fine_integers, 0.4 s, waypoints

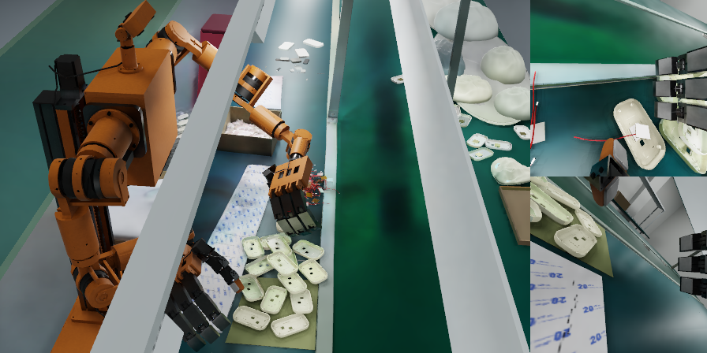R 330 -432 100, 79 -1 -61, 29 89 35, 114, tips -129 -30 147, -226 -162 111, -204 -195 108, -177 -221 95. L 472 27 27, 38 13 -92, 63 -76 16, 76, tips -131 52 135, -169 138 127, -144 167 126, -118 191 115. Camera 548 -1558 1271, -9 82 -56, 99 11 0
32987,-43187,10013,5283,21803,2429,11400,-12913,-3007,14717,-22646,-16235,11101,-20400,-19508,10792,-17662,-22122,9491,47163,2674,2680,28640,10724,6416,7627,-13092,5250,13476,-16863,13824,12712,-14397,16656,12630,-11795,19148,11464

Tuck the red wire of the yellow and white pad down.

32987,-43187,10013,5290,21808,2438,11400,-12899,-2977,14734,-22635,-16229,11111,-20384,-19498,10807,-17639,-22106,9514,46982,2104,2258,28616,10733,6321,4767,-13119,5486,13304,-15134,12251,12750,-11569,13894,12680,-9163,16407,11600
